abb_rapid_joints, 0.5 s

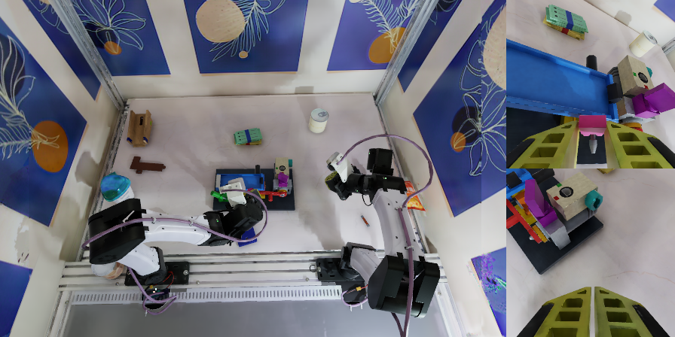R joints -11 59 42 -45 -37 -48, 252 -254 144, 49 52 -70, 73 -68 0, 0. L joints -72 87 38 10 -47 -63, 229 0 114, 85 -28 -44, -3 -87 49, 19. Camera -169 -15 949, 51 1 -86, -2 -100 -2
T_ROB_R: MoveAbsJ [-11.0,58.6,42.3,-44.6,-37.4,-48.1], vmax, fine, tool0;
T_ROB_R: g_MoveTo 0.0;
T_ROB_L: MoveAbsJ [-72.2,87.4,38.1,10.5,-46.9,-62.7], vmax, fine, tool0;
T_ROB_L: g_MoveTo 19.1;

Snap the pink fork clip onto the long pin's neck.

T_ROB_L: MoveAbsJ [-72.3,88.4,38.1,11.5,-47.1,-63.3], vmax, fine, tool0;
T_ROB_L: g_MoveTo 0.0;
